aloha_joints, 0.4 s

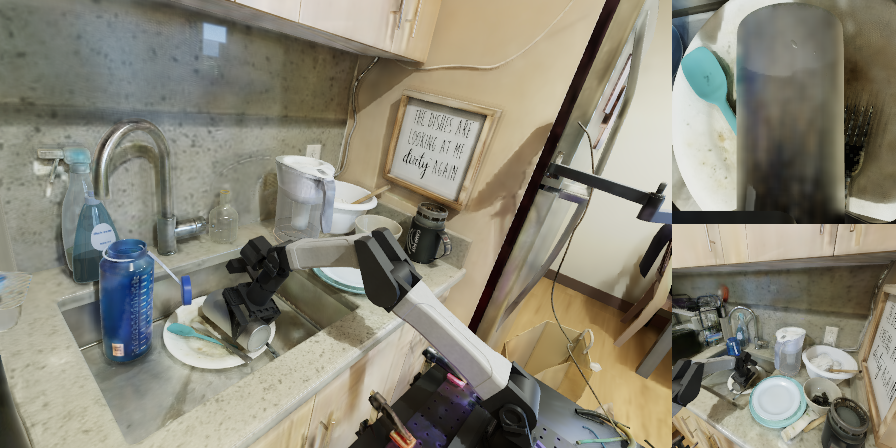R joints 9 159 132 -39 -11 12, 553 130 -109, 36 25 -90, 4 -97 -26, 69. Camera 25 521 502, 58 -71 -40, -71 -68 17
[0.156, 2.776, 2.297, -0.684, -0.195, 0.202, 0.93]

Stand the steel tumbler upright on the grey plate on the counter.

[0.166, 2.441, 1.967, -0.469, -0.107, 0.222, 0.38]
